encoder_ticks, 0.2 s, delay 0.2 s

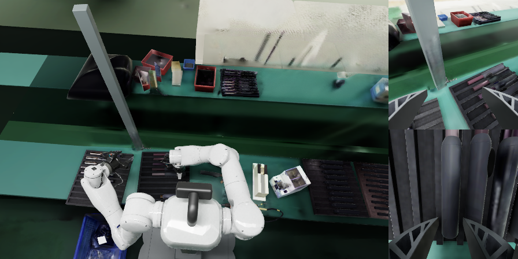R joints -3 -102 -46 -68 77 44 23, 351 90 51, 0 -1 -100, 99 11 0, 34. L joints 103 -74 -140 -112 15 37 -82, 363 412 235, 76 -31 -57, -37 -93 1, 90. Camera -154 2 1423, 52 2 -85, 7 -100 2
2013,887,1528,1272,2921,2553,2305,34,3218,1208,450,771,2218,2465,1118,90

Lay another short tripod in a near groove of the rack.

2104,971,1550,1141,3009,2571,2239,46,3218,1208,450,771,2218,2465,1118,90
